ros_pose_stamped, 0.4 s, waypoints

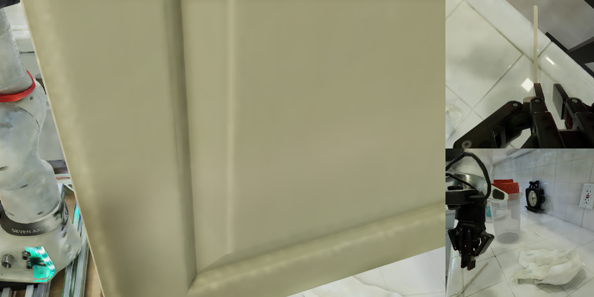R 368 -205 49, -26 -22 -94, -64 77 -1, 18. Camera 285 -753 829, 10 75 -65, 99 -14 0
pose: {position: {x: 0.3676, y: -0.2046, z: 0.0492}, orientation: {x: 0.332, y: -0.928, z: 0.060, w: 0.160}}
gripper: {position: 0.0181}

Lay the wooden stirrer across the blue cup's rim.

pose: {position: {x: 0.3711, y: -0.2094, z: 0.0486}, orientation: {x: 0.339, y: -0.924, z: 0.060, w: 0.167}}
gripper: {position: 0.0177}
